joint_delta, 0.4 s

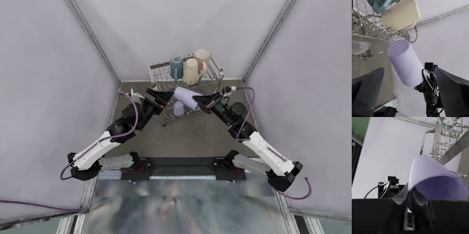R joints 41 49 55 2 0 78, 228 -66 442, 74 66 14, 23 -5 -97, 5. L joints -58 54 73 -22 -31 -69, 221 67 451, 89 -46 -5, -13 -36 92, 92. Camera -167 12 965, 49 3 -87, 0 -100 -3

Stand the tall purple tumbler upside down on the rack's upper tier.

R535532514588518531495 L501498506516520489500
